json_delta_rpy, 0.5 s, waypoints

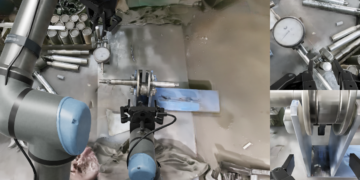R 544 33 111, 75 30 -59, 38 -93 1, 88. L 691 264 215, -43 8 -90, 20 98 0, 35. Camera 288 -41 1048, 29 12 -95, 40 -92 1

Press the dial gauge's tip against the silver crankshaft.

{"right": {"position": {"x": -23.1, "y": -10.6, "z": 19.3}, "rotation": {"roll": 0.2, "pitch": 0.2, "yaw": 0.0}}}
